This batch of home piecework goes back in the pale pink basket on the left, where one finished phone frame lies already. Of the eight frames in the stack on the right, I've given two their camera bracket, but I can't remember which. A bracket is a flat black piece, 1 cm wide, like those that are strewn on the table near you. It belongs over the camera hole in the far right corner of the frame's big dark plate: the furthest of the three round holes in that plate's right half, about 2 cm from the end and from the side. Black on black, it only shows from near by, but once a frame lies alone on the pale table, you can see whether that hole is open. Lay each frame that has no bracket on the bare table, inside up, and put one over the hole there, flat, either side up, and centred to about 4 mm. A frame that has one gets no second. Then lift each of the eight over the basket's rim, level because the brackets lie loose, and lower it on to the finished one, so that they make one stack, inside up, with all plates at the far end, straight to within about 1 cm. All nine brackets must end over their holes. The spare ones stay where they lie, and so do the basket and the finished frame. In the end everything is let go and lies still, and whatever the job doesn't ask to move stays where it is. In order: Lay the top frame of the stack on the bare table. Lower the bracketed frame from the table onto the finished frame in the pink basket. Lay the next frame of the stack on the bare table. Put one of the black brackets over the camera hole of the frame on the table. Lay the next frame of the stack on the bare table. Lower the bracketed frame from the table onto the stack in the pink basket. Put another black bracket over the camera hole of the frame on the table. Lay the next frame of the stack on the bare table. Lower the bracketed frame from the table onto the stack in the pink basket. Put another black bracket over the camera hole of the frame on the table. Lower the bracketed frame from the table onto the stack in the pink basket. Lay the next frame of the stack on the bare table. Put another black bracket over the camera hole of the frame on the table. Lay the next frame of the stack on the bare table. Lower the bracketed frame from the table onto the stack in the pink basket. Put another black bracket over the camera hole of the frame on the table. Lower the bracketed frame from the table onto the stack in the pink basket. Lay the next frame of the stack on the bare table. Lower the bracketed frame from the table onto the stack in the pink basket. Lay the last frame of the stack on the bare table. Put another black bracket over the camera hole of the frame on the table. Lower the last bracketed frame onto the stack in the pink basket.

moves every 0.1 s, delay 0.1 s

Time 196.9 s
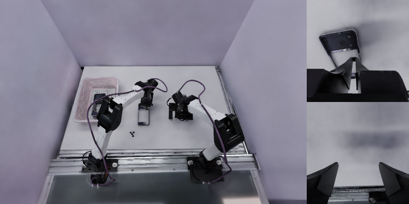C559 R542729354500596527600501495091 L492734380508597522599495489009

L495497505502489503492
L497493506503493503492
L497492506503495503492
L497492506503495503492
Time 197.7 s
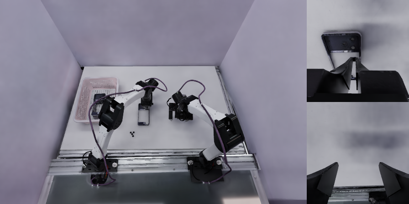C559 R542729354500596527600501495091 L491735381503597522600496500009

L498499500
hold
hold
hold
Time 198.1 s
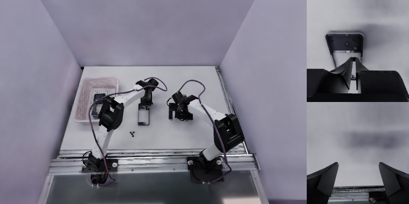C559 R542729354500596527600501495091 L490734381501597524600499502009

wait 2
L501499506
L501499512
L502501522
L500506529
L496513523
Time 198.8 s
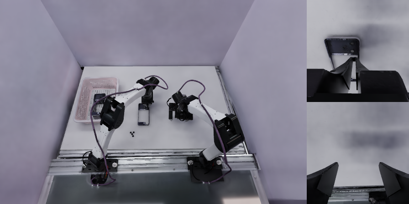C559 R542729354500596527600501495091 L493733386502597526600497502009

L493518512497501501492
L493516500497502501492
L497511497498503501492
L498509497498503500492
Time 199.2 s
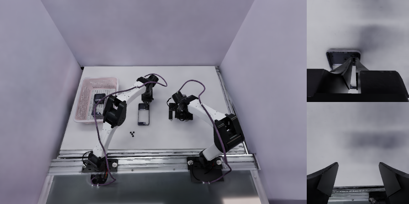C559 R542729354500596527600501495091 L492736391501597525600498504009

L498509497498503500492
L498509497498503500492
L498509497498502500492
L498509497
L498508497
L499506499
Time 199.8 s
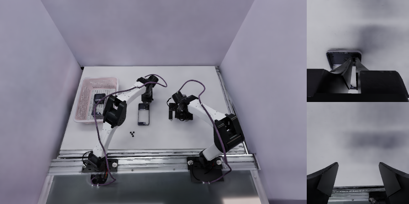C559 R542729354500596527600501495091 L491737390500597524600499503009

L501503501
L501500502
hold
hold
